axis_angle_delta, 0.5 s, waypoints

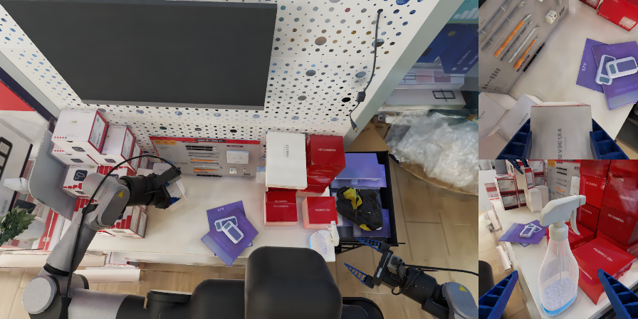R 199 -320 203, 48 83 -29, 87 -50 0, 91. L 371 298 237, 31 -45 -84, -82 -57 0, 51. Camera 78 55 1200, 41 2 -91, 5 -100 0

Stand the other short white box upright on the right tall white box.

right position: 0.0 0.0 0.0; rotation: -0.02 -0.48 0.88 0.1
left position: 2.7 1.4 0.0; rotation: 0.45 -0.21 -0.87 0.5; gripper: 1.1
